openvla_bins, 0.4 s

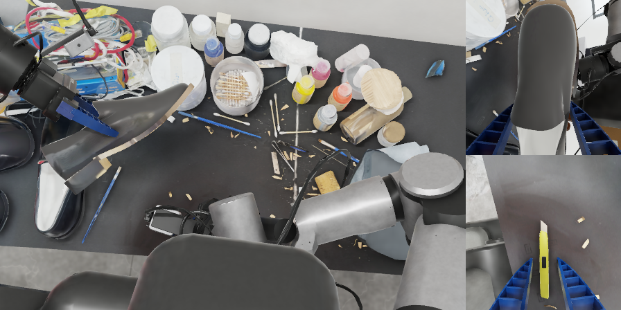R -71 143 1075, -33 7 94, 30 -94 17, 35. L -205 -46 949, 77 52 36, 24 29 -93, 70. Camera 1099, 0 -17 -98

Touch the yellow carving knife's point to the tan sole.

128 129 128 128 128 128 0 128 128 128 128 128 128 72
